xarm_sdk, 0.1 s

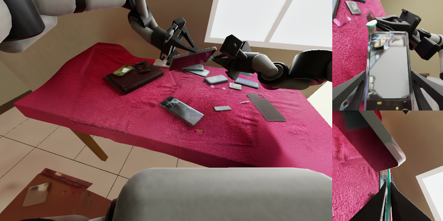R 503 -131 151, 80 55 -24, 51 -41 76, 6. L 465 -22 173, -33 -86 -38, -51 -18 84, 72. Base. Camera 64 58 329, 70 -1 -72, 0 -100 1
right.set_servo_cartesian([502.9, -130.6, 150.7, 107.6, -37.4, 113.7])
right.set_gripper_position(58)
left.set_servo_cartesian([465.3, -21.7, 173.0, 114.6, -22.7, -30.8])
left.set_gripper_position(681)
base.move(0.0, 0.0, 0.0)

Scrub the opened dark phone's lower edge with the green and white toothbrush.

right.set_servo_cartesian([498.4, -130.8, 156.2, 107.7, -37.4, 113.9])
right.set_gripper_position(0)
left.set_servo_cartesian([466.0, -21.2, 172.9, 114.8, -22.8, -30.8])
left.set_gripper_position(516)
